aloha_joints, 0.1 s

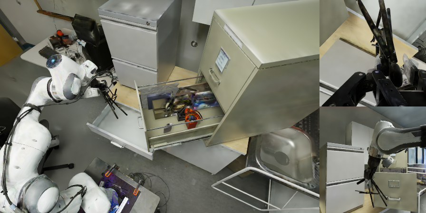R joints -11 -26 35 -112 5 113 -9, 471 254 399, 43 2 -90, -49 85 -22, 33. Camera 102 -346 1116, 49 28 -82, 50 -87 0
[-0.197, -0.452, 0.618, -1.947, 0.094, 1.971, -0.159, 0.41]

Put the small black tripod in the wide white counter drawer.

[-0.170, -0.430, 0.619, -2.034, 0.135, 2.093, -0.211, 0.00]
